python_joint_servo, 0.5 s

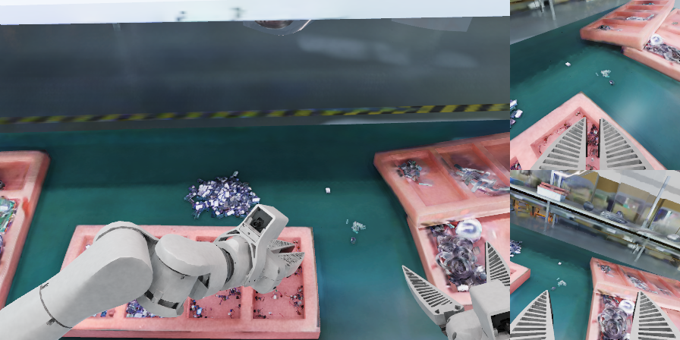R joints -156 6 5 -167 -21 -23 17, 360 -258 164, 93 0 -37, 12 -94 31, 119. L joints 64 50 38 -138 -80 61 33, 445 -28 60, 48 -52 -70, -72 -69 1, 17. Camera 10 46 796, 66 -1 -75, -3 -100 -1
right.servo_j([-2.727, 0.108, 0.086, -2.923, -0.364, -0.403, 0.292])
right.gripper.move(0.119)
left.servo_j([1.116, 0.865, 0.666, -2.412, -1.401, 1.067, 0.574])
left.gripper.move(0.017)

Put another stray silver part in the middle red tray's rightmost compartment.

left.servo_j([0.711, 0.841, 0.962, -2.165, -1.001, 1.039, -0.156])
left.gripper.move(0.018)
